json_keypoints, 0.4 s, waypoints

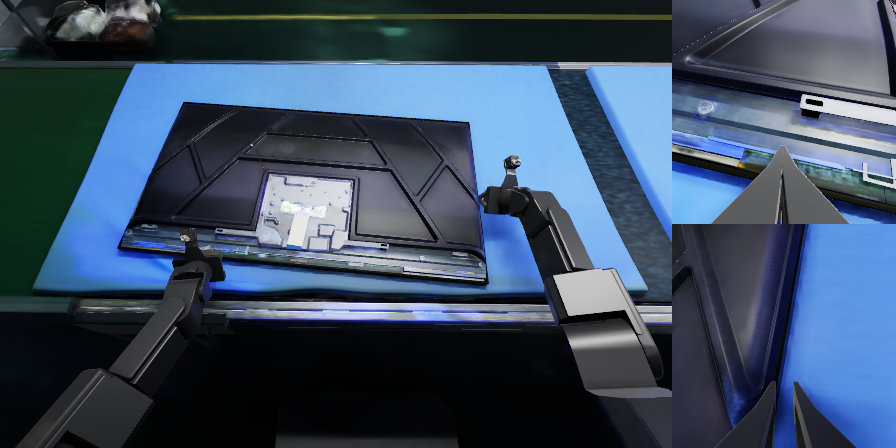R 631 -286 56, 58 22 -78, 9 -97 -21, 13. L 474 412 58, 82 9 -57, 11 -99 0, 0. Camera 141 98 806, 48 1 -88, 1 -100 0
{"right": {"points": [561.1, -312.2, 150.0, 629.5, -270.1, 59.3, 632.3, -302.4, 52.4]}, "left": {"points": [375.6, 401.1, 126.9, 474.6, 401.6, 58.5, 472.5, 421.5, 58.5]}}

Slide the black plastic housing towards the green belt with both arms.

{"right": {"points": [560.5, -284.4, 147.5, 627.2, -237.4, 57.8, 631.4, -271.3, 49.9]}, "left": {"points": [377.5, 395.9, 121.7, 476.3, 395.9, 52.8, 474.2, 415.7, 52.7]}}
